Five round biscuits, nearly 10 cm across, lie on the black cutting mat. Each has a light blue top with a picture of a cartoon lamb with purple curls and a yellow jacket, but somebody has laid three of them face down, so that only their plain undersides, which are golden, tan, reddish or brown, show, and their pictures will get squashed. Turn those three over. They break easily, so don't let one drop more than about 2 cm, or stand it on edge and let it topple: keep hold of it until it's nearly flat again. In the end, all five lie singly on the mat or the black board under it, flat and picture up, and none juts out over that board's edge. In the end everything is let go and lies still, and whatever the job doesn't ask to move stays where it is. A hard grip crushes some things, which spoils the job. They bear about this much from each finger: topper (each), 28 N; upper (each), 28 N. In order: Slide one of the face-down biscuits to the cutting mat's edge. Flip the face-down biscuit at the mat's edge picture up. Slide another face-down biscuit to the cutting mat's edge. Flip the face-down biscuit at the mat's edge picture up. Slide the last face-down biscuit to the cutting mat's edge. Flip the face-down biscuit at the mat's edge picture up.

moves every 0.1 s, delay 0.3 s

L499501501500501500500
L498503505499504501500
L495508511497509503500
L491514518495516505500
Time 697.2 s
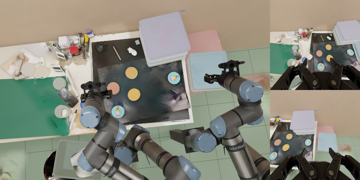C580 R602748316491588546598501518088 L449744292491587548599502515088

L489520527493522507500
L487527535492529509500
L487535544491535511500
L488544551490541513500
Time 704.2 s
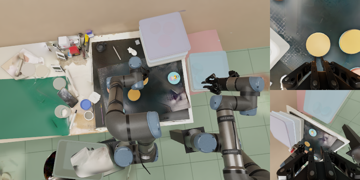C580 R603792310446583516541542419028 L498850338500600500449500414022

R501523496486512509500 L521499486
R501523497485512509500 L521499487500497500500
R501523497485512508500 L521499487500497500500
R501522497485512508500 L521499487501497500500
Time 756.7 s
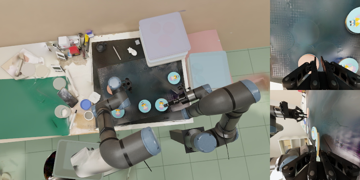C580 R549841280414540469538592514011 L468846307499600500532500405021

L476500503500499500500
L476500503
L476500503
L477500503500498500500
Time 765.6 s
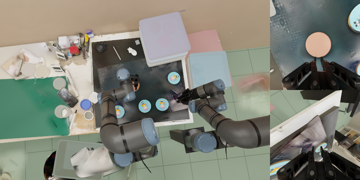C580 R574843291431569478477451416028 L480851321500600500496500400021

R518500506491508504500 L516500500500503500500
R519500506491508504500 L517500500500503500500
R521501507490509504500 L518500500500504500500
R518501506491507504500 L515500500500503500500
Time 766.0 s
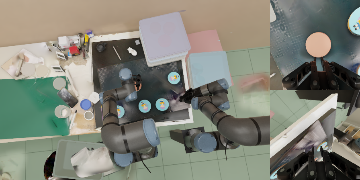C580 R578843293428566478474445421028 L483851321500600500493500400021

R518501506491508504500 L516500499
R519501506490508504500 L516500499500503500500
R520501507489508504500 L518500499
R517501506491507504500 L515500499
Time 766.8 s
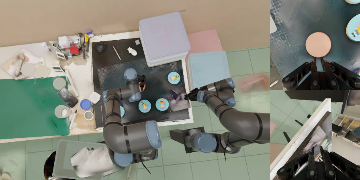C580 R587843296421558478468432434028 L491851321500600501489501401021

R518503506489508505500 L516500499500503500500
R519504506488508505500 L516500498
R520504507487509506500 L518500498500503500500
R517504506488508505500 L515500498
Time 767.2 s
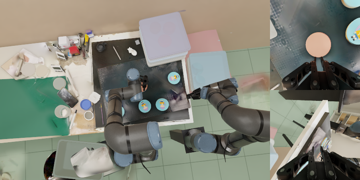C580 R592844297418553479466425444028 L495851321500600501486501401021

R517505506487508505500 L516500498
R517506506486508506500 L516500498499502500500
R518507506485509506500 L517500498
R515506505487507505500 L514500498
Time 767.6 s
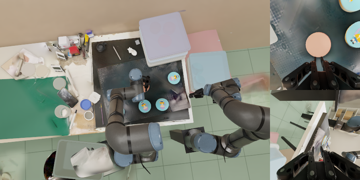C580 R596845299414547479466418454028 L499851321500600501484501401021

R513507505487507505500 L513500498500502500500
R512508505486507506500 L513500498
R511509505486507506500 L513500498
R510509504487507506500 L512500499
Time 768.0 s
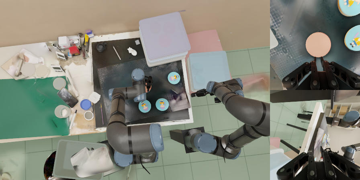C580 R600846300411541480467412466028 L502851320500600500483500401021

R508510504487507505500 L511500498
R506510503487506505500 L510501498500501500500
R504510503488506505500 L510500499
R503510502488505505500 L509500499
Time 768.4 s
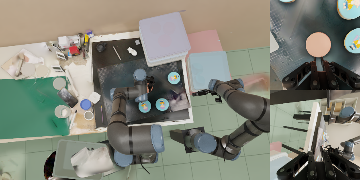C580 R603848302408535481470407478028 L505851320500600500482500402021

R503509502489505505500 L509500499500502500500
R502508501491504504500 L507500499
R502505501494503503500 L507500499
R501503501496502501500 L507500499
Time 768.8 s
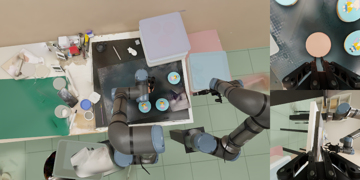C580 R604850302406530482472405487028 L507851320500600500481500402021

R501502500 L507500499
L507500499
L506500499
L506500499
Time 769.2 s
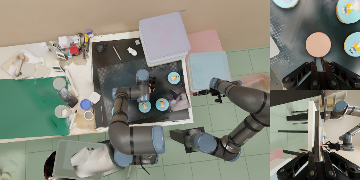C580 R605852303405526483475403495028 L509851319500600500480500402021

L505500499
L505500499
L504500499
L504500499
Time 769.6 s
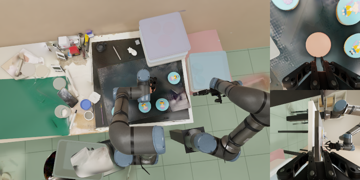C580 R605852303405526484474403496028 L510851319500600500480500402021

L505500499
L505501499500501500500
L505501499
L505501499
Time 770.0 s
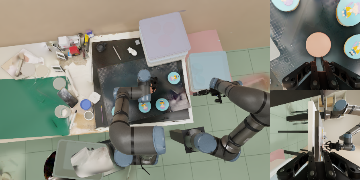C580 R605852303405526484474403496028 L511851319500600500480500402021

L505500499
L505500499
L504500499
L503500499
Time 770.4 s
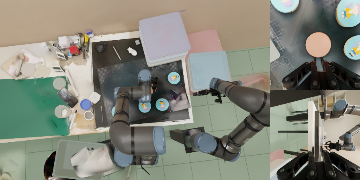C580 R605852302405526484474403496028 L512851319500600500479500402021

hold
hold
hold
hold
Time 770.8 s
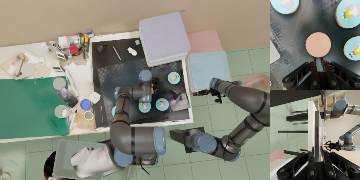C580 R605852302405526483474403496028 L513851319500600500479500402021

hold
L504500499
L508500498500501500500
L512500498500502500496
L515500497
L516500497500502500495
L517500497
L518500497
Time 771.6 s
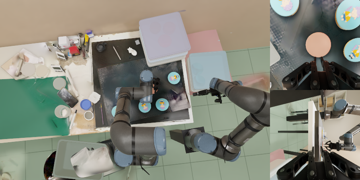C580 R605852302405526483474403496028 L515851318500600500478500402021

L518500497
L518500497500501500500
L518500497
L518500497
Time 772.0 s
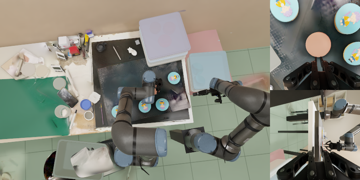C580 R605852302405526483474403496028 L518851318500600500477500403017

L518500497500502500500
L518500496
L518500496
L517500496
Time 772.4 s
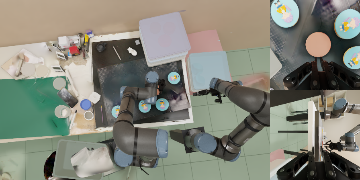C580 R605852302405526483474403496028 L523851317500600501476500403017

L517500496
L517500496
L518500496
L518500496
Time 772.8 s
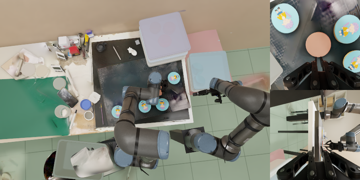C580 R605852302405526483474403496028 L527851316500600501475500403017

L518500496500501500500
L518500496
L518500496
L518500496
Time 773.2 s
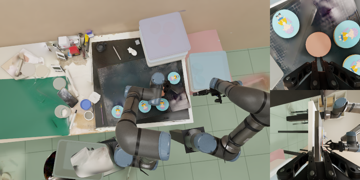C580 R605852302405526483474403496028 L532851315500600501475501403017

L518500495
L517500495
L517500495
L517500496
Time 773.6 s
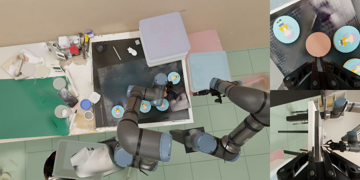C580 R605852302405526483474403496028 L536851314500600501474501403017

L517500496
L518500496
L518500496
L518500495
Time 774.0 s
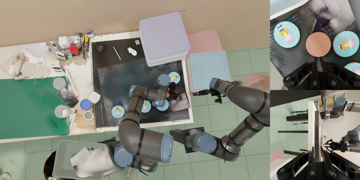C580 R605852302405526483474403496028 L541851312500600501474501403017

L518500495
L517500495
L517500495
L517500496
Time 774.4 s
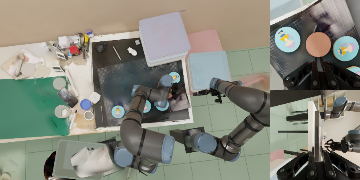C580 R605852302405526483474403496028 L544851311500600501474501403017

L518500496
L518500496
L518500495
L518500495
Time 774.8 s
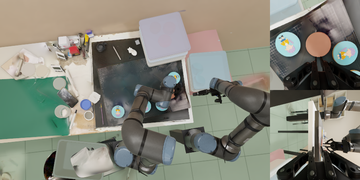C580 R605852302405526483474403496028 L549851310500600501474501403017

L517500495
L517500495
L517500495
L518500495
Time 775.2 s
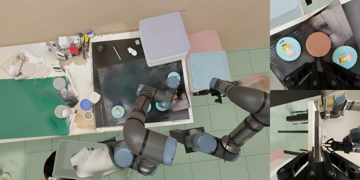C580 R605852302405526483474403496028 L553851309500600501474501403017

L518500495
L518500495
L518500495499499500500
L517500495
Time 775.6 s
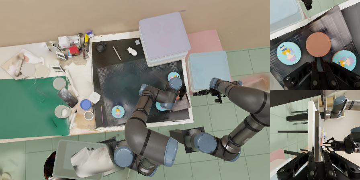C580 R605852302405526483474403496028 L558851308500600501474501403017

L518500495
L517500496
L518500496500499500500
L518500496
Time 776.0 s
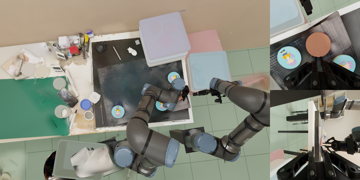C580 R605852302405526483474403496028 L562851306500600500474500403017

L517500495
L513500496
L512500497500499500500
L512500497
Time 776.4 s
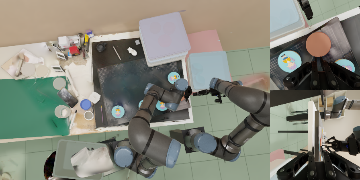C580 R605852303405526483474403496028 L566851305500600500475500403017

L511500497
L511500497500498500500
L510500498
L510500498
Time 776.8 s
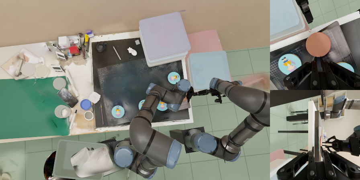C580 R605852303405526483474403496028 L569851304500600500476500403017

L509500498
L508500498
L507500498
L507500499
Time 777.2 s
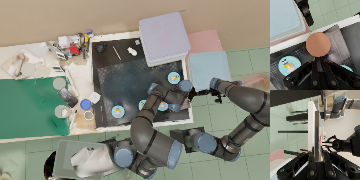C580 R605852303405526483474403496028 L572851304500600500477500403017

L506500499
L506500499
L505500499
L504500499
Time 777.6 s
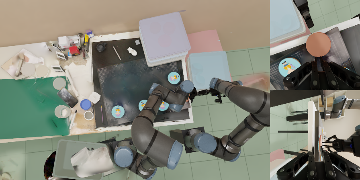C580 R605852303405526483474403496028 L574851303500600500477500403017

L504500500500499500500
L504501500
L504501500
L504500500
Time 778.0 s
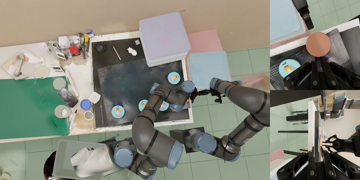C580 R605852303405526483474403496028 L575851303500600500477500403017

L504500499
L504500499
L504500499
L504500499
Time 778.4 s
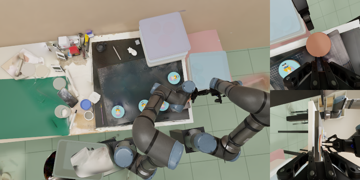C580 R605852303405526483474403496028 L576851302500600500478500402017

L503500500
L502500500
hold
hold
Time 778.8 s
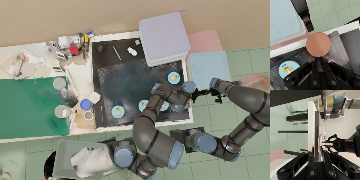C580 R605852303405526483474403496028 L577851302500600501478500402017

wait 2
R494500499 L500500497500494500534
R489500497 L500500494500488500534
R484500496 L499500491500483500534
R480499495 L499500488500480500534
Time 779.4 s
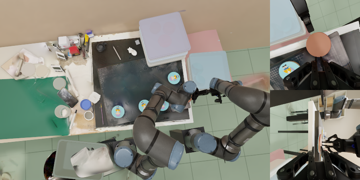C580 R605852303405526483474403496028 L577851302500600500478500402017

R479499494 L499500488500478500523
R479499494 L499501487500478500509
R482499495 L498501487500477500500
R485500496 L498501487500477500500
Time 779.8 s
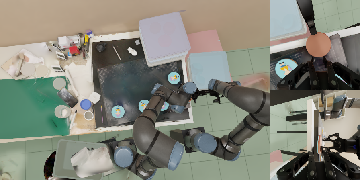C580 R602852302405526483474403496028 L577851301500600500488500401041

R490495497 L499500490501483500500
R494490498 L499500493501488500500
R495484499 L500499496501494500500
R495481499 L500499498500497500500
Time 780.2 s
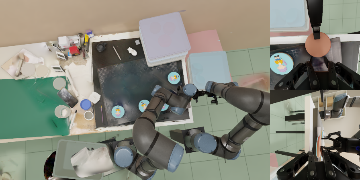C580 R597852300405526483474403496028 L577852297499600500509500400050

R492481499
R490482498
R487486498
R486490497
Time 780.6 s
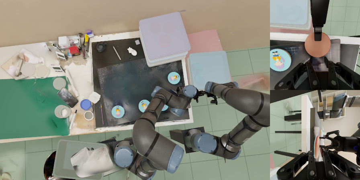C580 R596850300405526483474403496028 L577852296499600500516500401050

R489493498 L494498500
R492495499 L489497499
R495495499500500501483 L485493498
R496495499500500501483 L483490498
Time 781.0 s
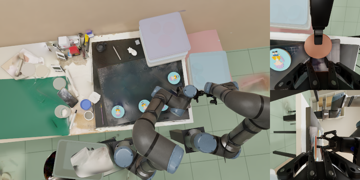C580 R593845299405526483474403496028 L577851296499600500517500401050

R497494499500500500483 L483487498500500500471
R497492499 L483485498500500500471
R496488499504499497490 L482486497500500500471
R495485500509498495500 L481488496
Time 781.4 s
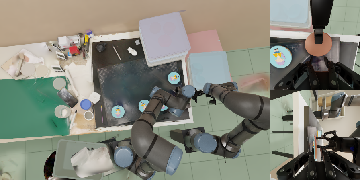C580 R591844299405526483475403496028 L575850295500600500517500401050

R494482499515495493500 L479490496500501500482
R494480499520494492500 L478491496
R495483499518494493500 L482494497
R495484499521493494500 L482494497500502500500
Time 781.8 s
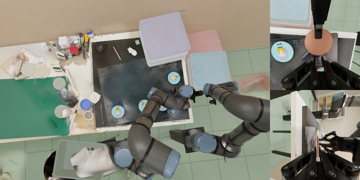C580 R590842299405528483473404493011 L570846295500600500517500401023

R496485499524491495500 L481494496
R497489499534487499500 L480494496
R498492500543482502500 L479493496
R499496500557475507500 L478493496500502500500
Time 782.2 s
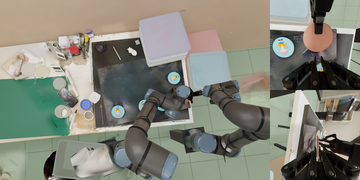C580 R589838299408535484469407479011 L566844294500600500517500401021

R499498500569470510500 L478493496
R500499500578466512500 L477493496
R500499500583463513500 L477493496
R500499500586462514500 L477492495500502500500
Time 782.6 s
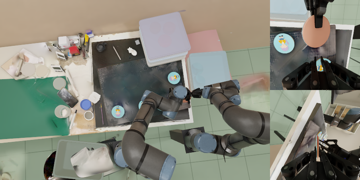C580 R589835299410540484476422442011 L561842293500600500515500401021

R500499500589460514500 L477492495
R500500500591459515500 L477492495
R500500500594458515500 L478492496
R500500500596457516500 L478493496500502500500
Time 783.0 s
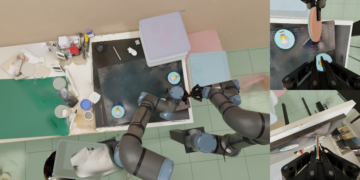C580 R589835299410540484504471404011 L555840292500600500514500401021

R500500500597457516500 L478493496
R500500500592459515500 L477493496
R500500500586462514500 L477493496
R495502501570470511500 L477493495500502500500
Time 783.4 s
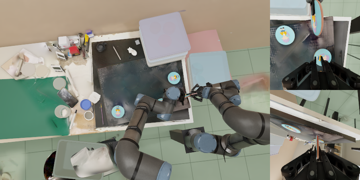C580 R589835299410540484531535412011 L550838291500600501513501401021

R490504502554478508500 L477493495
R485506502538485506500 L478493495
R482507503524492503500 L478493496
R485506502514496502500 L483494497
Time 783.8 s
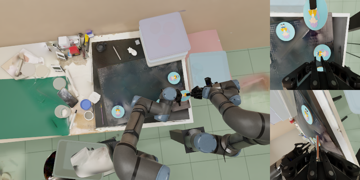C580 R588835299410540484543581460011 L545836290500600501512501401021

R485506502510498501500 L484495497499501500500
R486506502508499501500 L485495497
R487505502506499501500 L486496497499502500500
R487505502506499501500 L486496497
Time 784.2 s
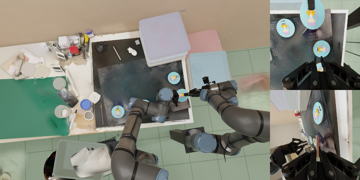C580 R585836300410541486542589486011 L540834289500600501511501401021

R488505502505499501500 L487496497
R488505501505500501500 L487496497
R489505501504500501500 L488497498
R490504501504500501500 L490497498
